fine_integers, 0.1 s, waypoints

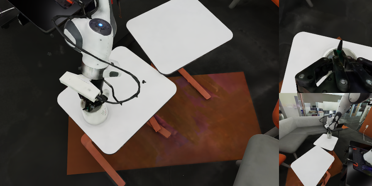R 572 -417 119, 8 -41 -91, -99 -17 -2, 10. Camera 1002 -605 1076, -31 33 -89, 74 67 0
57244,-41679,11871,21591,-18324,4926,1034

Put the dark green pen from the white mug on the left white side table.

56277,-41895,18947,21578,-18328,4554,29
